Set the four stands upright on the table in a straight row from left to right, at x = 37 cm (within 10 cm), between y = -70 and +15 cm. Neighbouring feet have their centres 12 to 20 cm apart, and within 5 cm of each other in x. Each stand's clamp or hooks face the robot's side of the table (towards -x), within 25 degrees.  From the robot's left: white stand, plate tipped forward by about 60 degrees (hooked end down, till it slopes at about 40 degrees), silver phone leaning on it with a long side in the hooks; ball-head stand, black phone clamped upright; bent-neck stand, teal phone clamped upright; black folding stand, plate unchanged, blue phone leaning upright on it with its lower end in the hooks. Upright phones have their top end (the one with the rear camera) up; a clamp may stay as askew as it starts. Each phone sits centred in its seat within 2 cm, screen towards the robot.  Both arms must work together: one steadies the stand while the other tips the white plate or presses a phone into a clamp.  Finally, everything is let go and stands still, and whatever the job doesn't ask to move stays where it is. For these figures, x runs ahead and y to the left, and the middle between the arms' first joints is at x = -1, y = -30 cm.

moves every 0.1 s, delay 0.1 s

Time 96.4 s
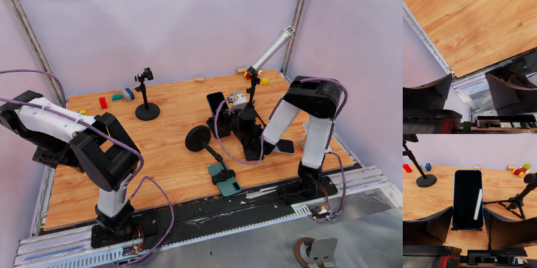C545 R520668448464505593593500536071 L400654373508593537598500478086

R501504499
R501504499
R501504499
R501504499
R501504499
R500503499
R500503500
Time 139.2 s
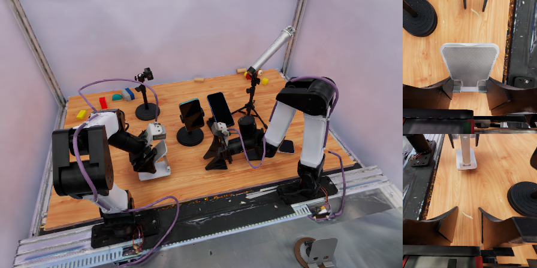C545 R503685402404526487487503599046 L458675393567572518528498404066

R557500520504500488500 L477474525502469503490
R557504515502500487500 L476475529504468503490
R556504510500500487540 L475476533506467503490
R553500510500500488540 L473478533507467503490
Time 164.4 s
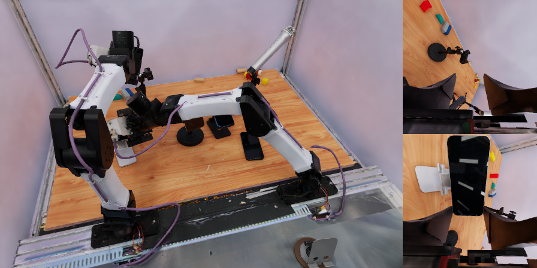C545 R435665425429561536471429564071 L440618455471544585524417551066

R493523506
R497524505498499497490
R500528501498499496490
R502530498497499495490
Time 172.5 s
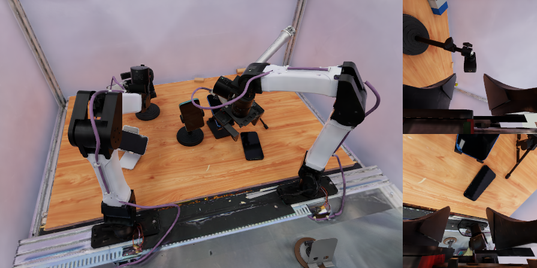C545 R536662415499594535578478559086 L445641471472530591481405525066

R508519501492526511500 L501498500
R508519502492526512500 L501498500
R508520502492526512500
R509522502492525511500
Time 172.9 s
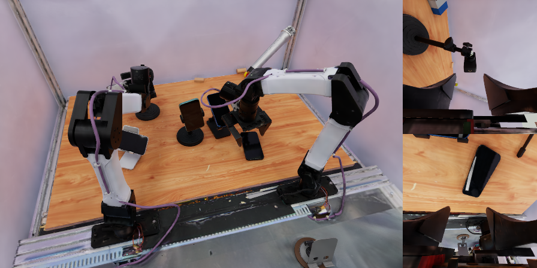C545 R544672414506597522592486536086 L445641471472530591481405525066

R508522503493524512500 L501498500
R508523504493523512500 L501498500
R505520505495519511500 L501498500
R501517507497515511500
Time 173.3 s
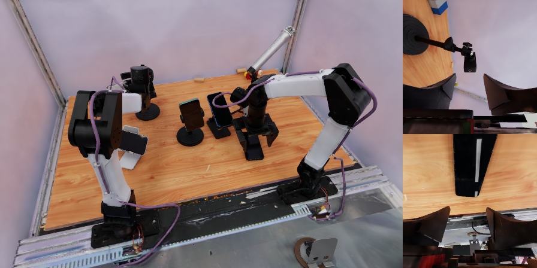C545 R551681412507599509599492513086 L445641471472530591481405525066

R494508508500509509500
R491502509502505508500
R489498509504502507500
R491496509504502506500
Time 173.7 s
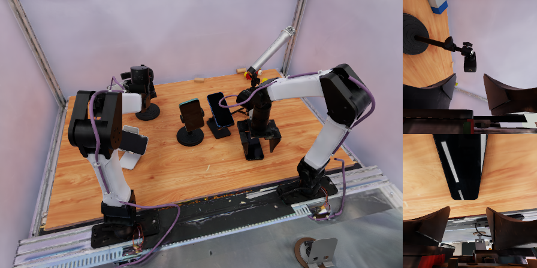C545 R551684412503600505600496506086 L445641471472530591481405525066

R493496508504501505500
R494496508504501504500
R494496507504501504500
R495496506503501503500
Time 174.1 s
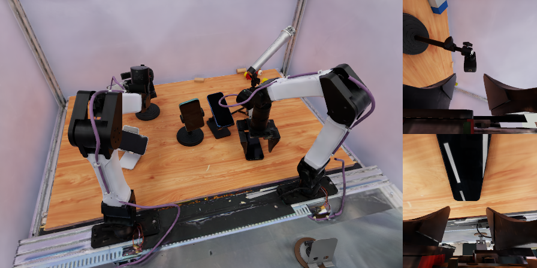C545 R550684413502600506600498506086 L445641471472530591481405525066

R497496504503501502500
R498496503
R499497502
hold
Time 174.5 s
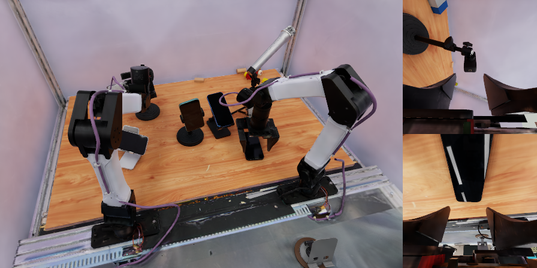C545 R549684414499600509600500504086 L445641471472530591481405525066

hold
hold
L497499492498504506519
L495499485496508510519
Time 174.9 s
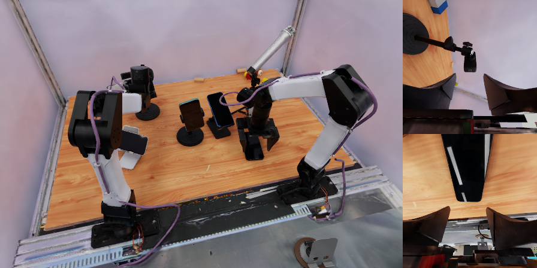C545 R549684414499600509600501504086 L445641471473530591482405526071

L492499475494512516515
L486502467493514520500
L486509464491516522500
L488515464489518523500
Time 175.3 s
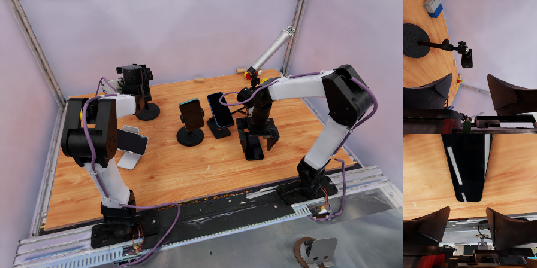C545 R549684414499600509600501504086 L442636463479527594500404527085

L491519464488519524500
L492521463488520524500
L493522461488520525500
L493522460488521525500
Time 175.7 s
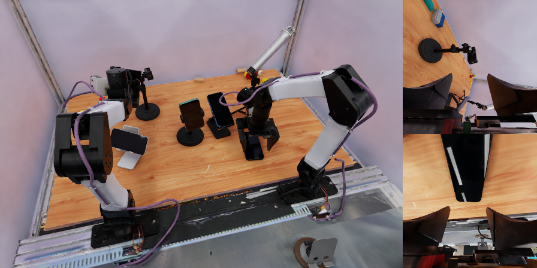C545 R550684414499600509600500504086 L438636453488528595526408531085

L494523460488521524500
L494525460488521524500
L495528459488521524500
L495530458488521523500
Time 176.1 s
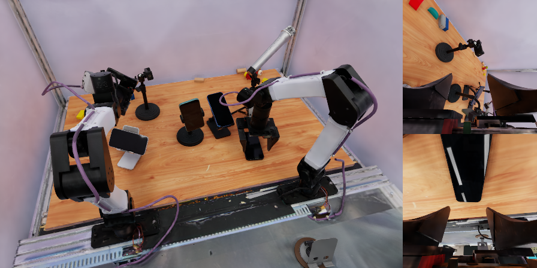C545 R550684414500600509600500504086 L434637442497531595551419529085

L496532457488521523500
L496533457488522523500
L497537457489522522500
L497539457489522522500
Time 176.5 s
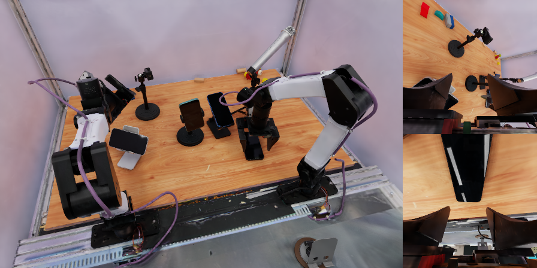C545 R549683414499600509600500504086 L431640431505537593573436522085

L498544457489522521500
L499544458489523521500
L500546458489523521500
L500547458490524520500
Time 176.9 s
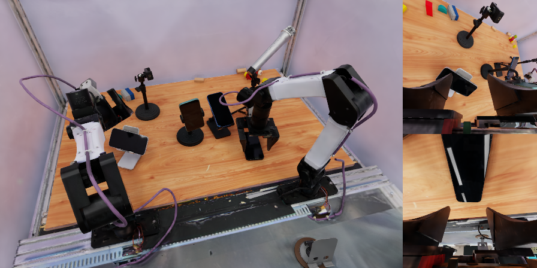C545 R549683414499600509600500504086 L428649420511544589589455511085

L501549458490524520500
L501549458491524519500
L502550459491524519500
L502551459491524519500
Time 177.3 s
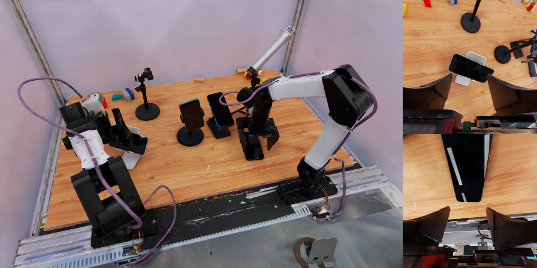C545 R549683414499600509600500504086 L426658410516552584597474498085

L502553464492524518500
L503554468492523516500
L504550476494520513500
L504545483494517509500
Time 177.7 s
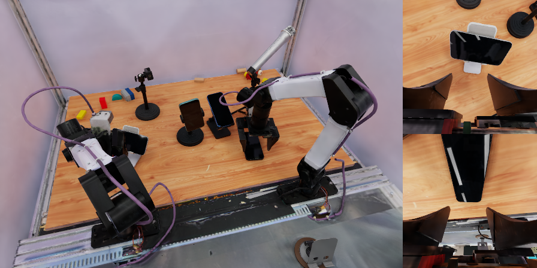C545 R549683414499600509600500504086 L423673400519561577597497478085

L505532489496512504500
L504519494498508501500
L504510497499504499500
L506508497499503497500
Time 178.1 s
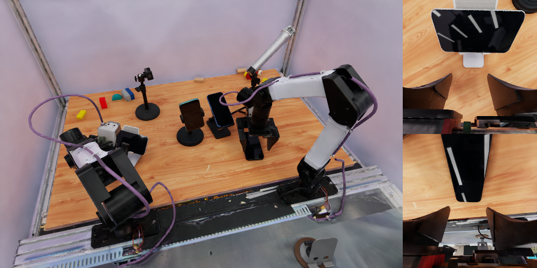C545 R549683414499600509600500504086 L423679399522564573595504469085

L507509496498501495500
L507509495498501495500
L507508495498501495500
L505506496498500496500
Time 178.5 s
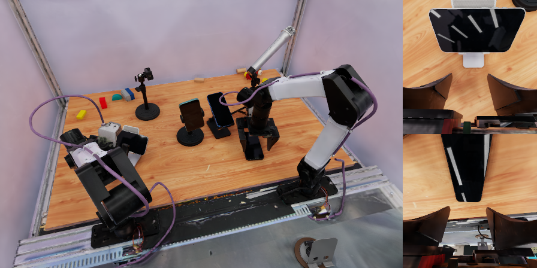C545 R549683414500600509600500504086 L424680398523565573595503468085

L504503498499500497500
L503502498
L502501498
hold
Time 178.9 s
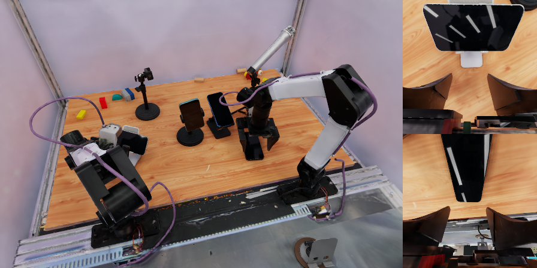C545 R549683414500600509600500504086 L424681398525564573594501467085

hold
L503507504
L506513509499499499500
L508518514499498500500
L505518519500497502500
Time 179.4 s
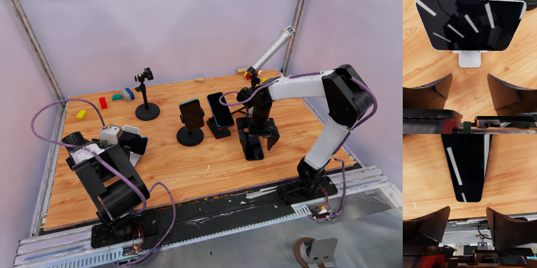C545 R549683414500600509600500504086 L428685398528565571594496466085

L497512520502495504500
L492508519503495505500
L490505517503495506500
L491504516503496506500
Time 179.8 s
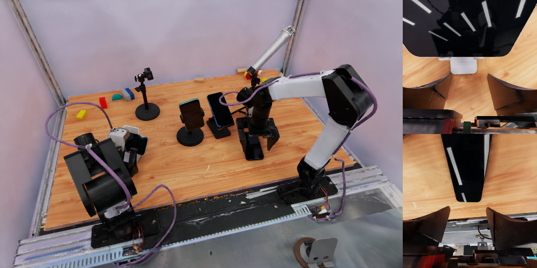C545 R549683414500600509600500504086 L430689401529566570594495467085

L493504514503497505500
L493505513502497505500
L493504513502497505500
L495506512501497504500
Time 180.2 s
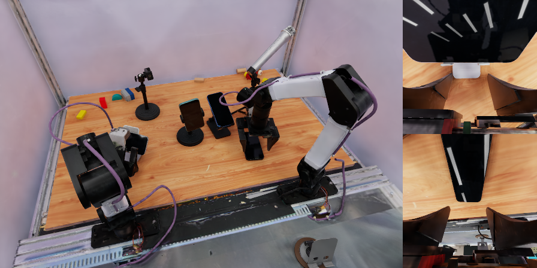C545 R549683414500600509600500504086 L429691404527565571595496468085

L495505508501497504460
L496505504500497503460
L497505500499497502460
L498505499498497502460
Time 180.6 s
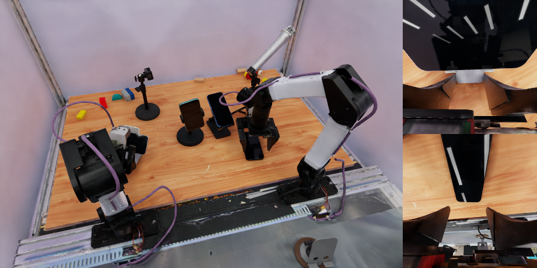C545 R549683414500600509600500504086 L429691407525563573595499468066

L498505499498498502460
L498505499498498502460
L498505498498498502490
L498505498498498502490
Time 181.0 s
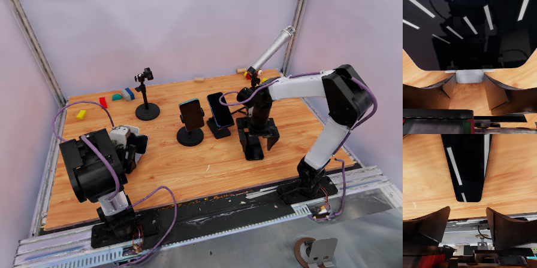C545 R549683414500600509600500504086 L429691407525563573595499469066

L498504497
L498504497
L498504496
L499504496
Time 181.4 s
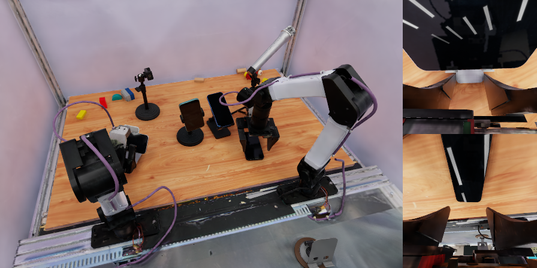C545 R549683414500600509600500504086 L429691407524563574595499470066

L498504497498496501490
L497504498498492501490
L496504499498489501490
L495504499498487501490
L494504499498486501490
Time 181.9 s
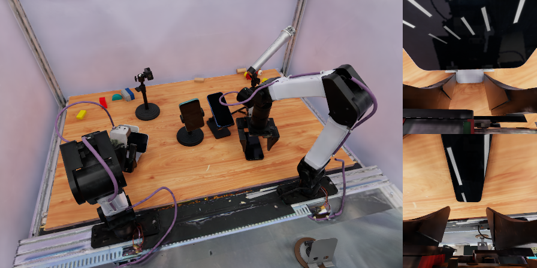C545 R549683414500600509600500504086 L429691408520563575597499475066

L493504499498485501490
L492504499497484500490
L491504499497483500490
L491504499497483500490
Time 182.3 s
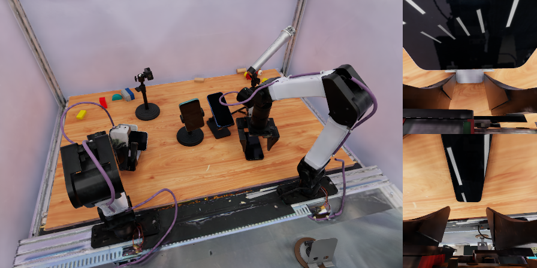C545 R549683414500600509600500504086 L429691409513563577599500484066

L490504498497482500490
L490504498497482500490
L490504497498482500490
L490504497498482500490
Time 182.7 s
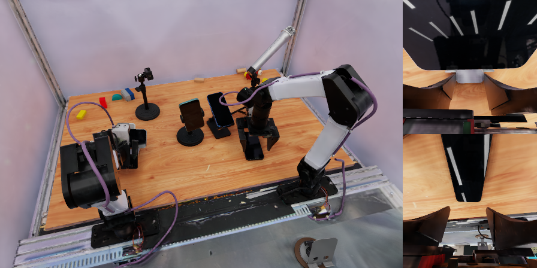C545 R549683414500600509600500504086 L428691410503563578600500496066

L490504497498482500490
L490504497497482499490
L490504497497481499490
L490505497497481499490
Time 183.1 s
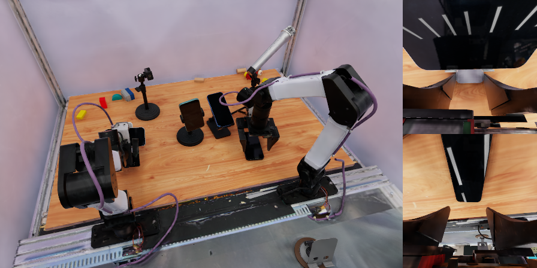C545 R549683414500600509600500504086 L428691411494562578600500508066

L489505497498481499490
L490505496497485499490
L491505495497489499490
L492505494497492499490
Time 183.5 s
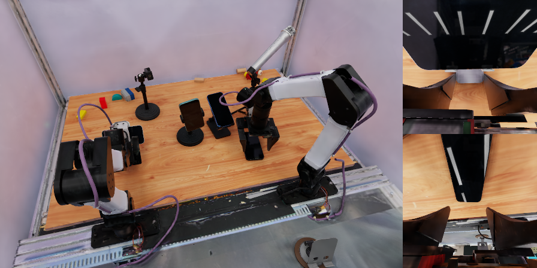C545 R549683414500600509600500504086 L427691412484562577598499520066

L492505493496493499490
L493505493496494500490
L493505493496494500490
L494505494496495500490
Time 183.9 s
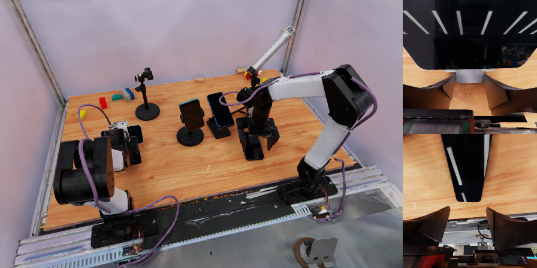C545 R549683414500600509600500504086 L426691412483562577597499522066

L495505494496496499490
L497505495496498499490
L498505495496499499490
L498505495497499499490
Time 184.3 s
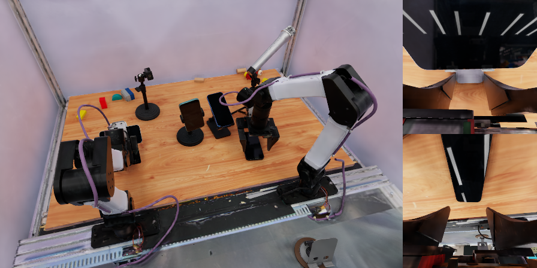C545 R549683414500600509600500504086 L426691412481562576597499525066

L498504495497499499490
L498505495497499499490
L498505495497499499490
L498505495497499499490
L498505495497499499490
L498505495497499499490
L498505495497499499490
R500508501 L496504495497499500490
R500517502 L493504494497499500490
R500519502 L489503494497499500490
R501520501 L487502494497499500490
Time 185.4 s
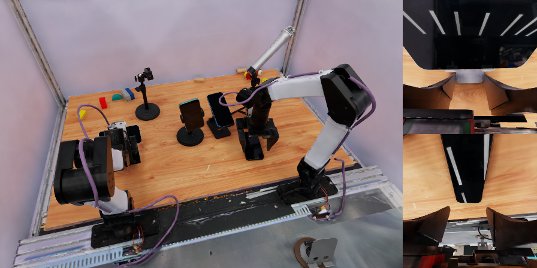C545 R549686415500600509600500504086 L424691412479562576596500527066

R502516500 L489502495497501499490
R502514501 L492502496497503499490
R502514500 L496502497498504499490
R503514499 L498502498498505499490
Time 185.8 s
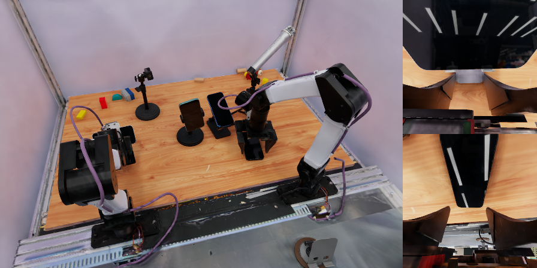C545 R548688415499600510600500504086 L419691410476563574595500531066

R504514499 L501502499498505500490
R504514499 L502502499498505500490
R504515499 L503502500498505500520
R504516499 L503502500498505499520
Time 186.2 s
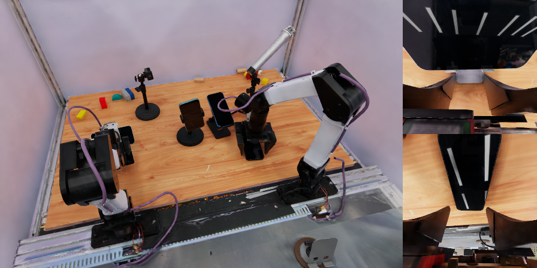C545 R548691416499600510600500504086 L419691410477563574595500530066

R504514499 L503502500498505499519
R504510499 L506502500498506499500
R504507499 L508502501498506499500
R504506498 L508502501498506499500
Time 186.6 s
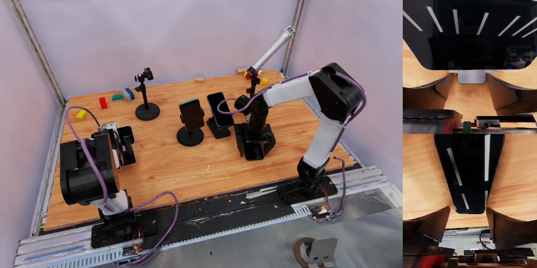C545 R548693416499600510600500504086 L418691410476563574595500532084

R505506498 L509497497498506499500
R505506497 L510493493498506499500
R505505497 L510488490499506500500
R502503498 L510484490500506500500
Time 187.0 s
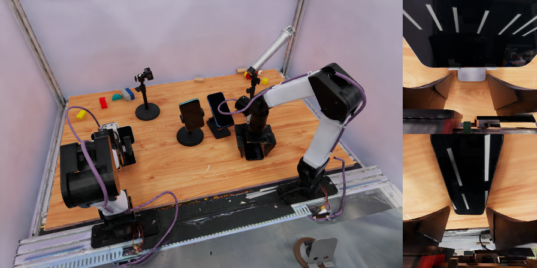C545 R549694416499600509600500504086 L419691407476566571595500532084

R502503498 L509476493502506501500
R503503498 L508468496505506501500
R503503497 L507458499507505502500
R503503498 L505451502509505502500
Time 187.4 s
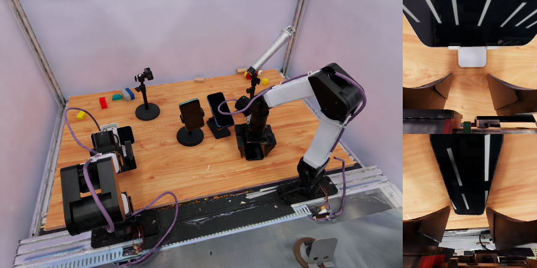C545 R549694416499600509600500504086 L421690400478571567595501531084

R503503498 L506443511512503500500
R503503497 L509440516513501497500
R503503497 L513440528516497491500
R503503497 L517439539520493486500
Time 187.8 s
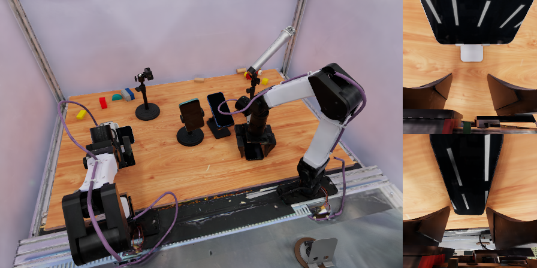C545 R549694416499600509600500504086 L422679398478570568594497533084

R503503497 L518440547523491482500
R503503497 L517440552525488480500
R503503497 L515440554526486480500
R503503498 L516437557528486480500
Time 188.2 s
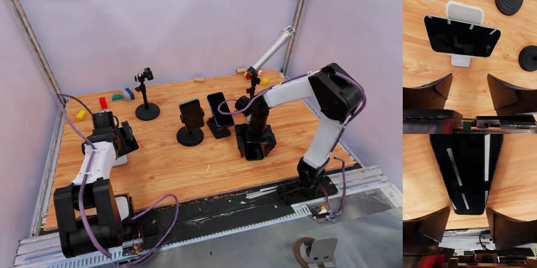C545 R549694416499600509600500504086 L428672406482570570587478544084

R503503497 L515431560531486480500
R503503497 L514428563533485480500
R503503498 L514428563533485480482
R503503498 L514428563532485480482
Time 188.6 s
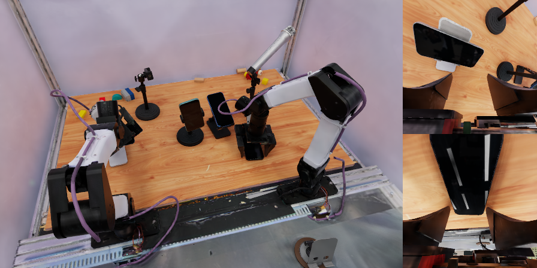C545 R549694416499600509600500504086 L432664416483565574573458554080

R503503497 L515430563532485479486
R503503497 L513431563533485478500
R503503497 L513435562533485478500
R503503497 L513437562532485478500
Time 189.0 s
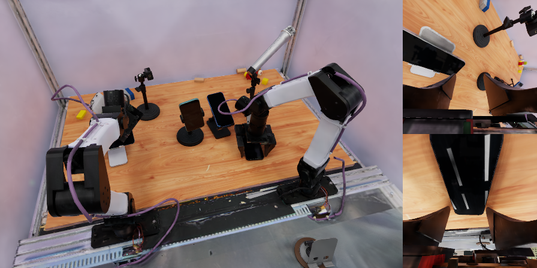C545 R549694416499600509600500504086 L436659428481559578554439559067

R503503498 L514436563533485478500
R503503497 L514435564533485477500
R503503497 L513435563534485477500
R503503497 L513435562534485476500
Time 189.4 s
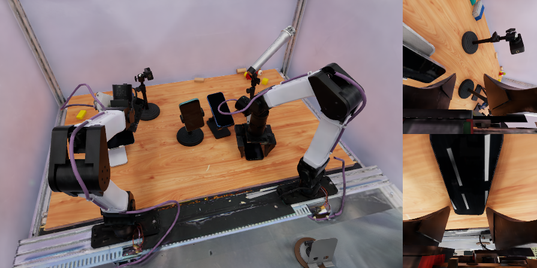C545 R549694416499600509600500504086 L439657441479555581530425559067

R503503498 L514436561534485476500
R503503497 L514436561534485476500
R503503497 L513436561533486476500
R503503497 L512437561533486477500
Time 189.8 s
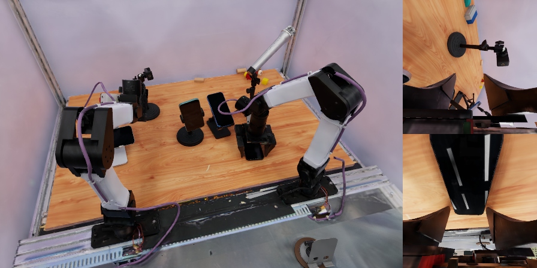C545 R549694416499600509600500504086 L443656454475549583505415552067

R503503498 L509439555531489480500
R503503497 L508441550529491483500
R503503497 L507443536526495488500
R503503497 L507443526523497492500
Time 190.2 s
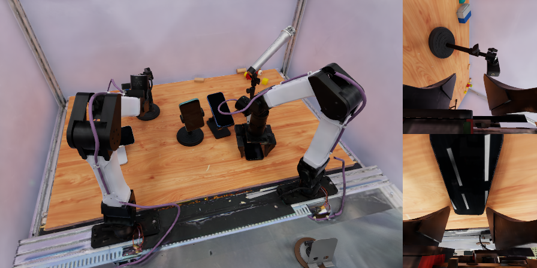C545 R549694416499600509600500504086 L444655465472545585487411544067

R503503498 L507444518521500496500
R503503497 L507446516520501497500
R503503497 L508447516519502498500
R503503497 L509448515518502498500
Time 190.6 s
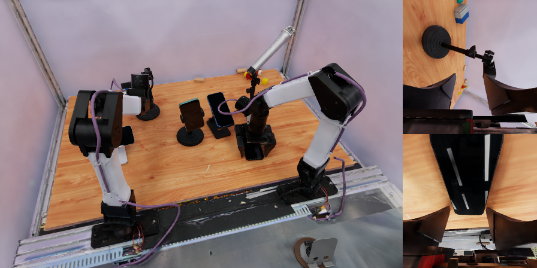C545 R549694416499600509600500504086 L443653467470543585482410539067

R503503498 L508452514517502499500
R503503497 L506461510514502499500
R503503497 L503472505510501500500
R503503497 L501481502507500500500
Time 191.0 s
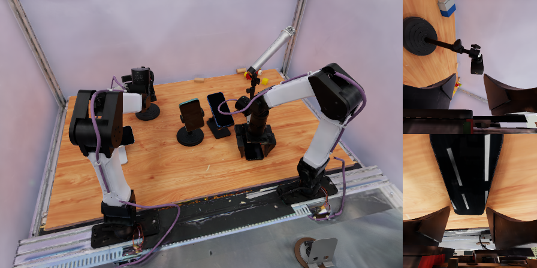C545 R549694416499600509600500504086 L445644471472534590482406530067

R503503497 L501485501505501500500
R503503498 L500489500503500500500
R503503497 L499494499
R503503497
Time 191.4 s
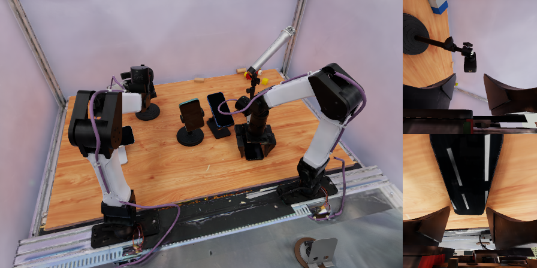C545 R549694416499600509600500504086 L445640471472530591481405525067

R503503497 L500502499
R503503497 L500504500
R503503497 L500503500
R503503498 L500504500
R503503497 L500504500
R503503497 L500504500
R503503497 L500504500
R503503497 L500504500
R503503498 L500504500
R503503498 L497507509
R503503497 L495510517
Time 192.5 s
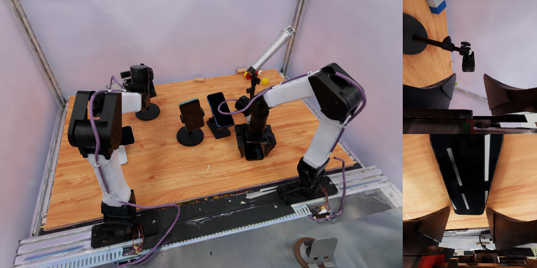C545 R549694416499600509600500504086 L445640471472529591481405525067

R503503498 L495511518
R503503497 L494518519498501500500
R503503497 L492518517
R503503497 L492513517
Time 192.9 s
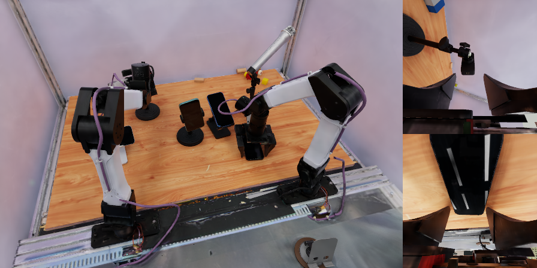C545 R549694416499600509600500504086 L445642476472530591482405526067

R503503497 L493509516
R503503498 L494508514
R503503497 L494507513
R503503498 L494508513
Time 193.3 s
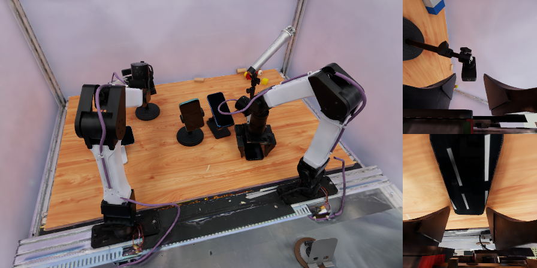C545 R549694416499600509600500504086 L444643479472530591482405526067

R503503498 L494509512
R503503497 L494509513
R503503497 L494509510
R503503498 L495508508
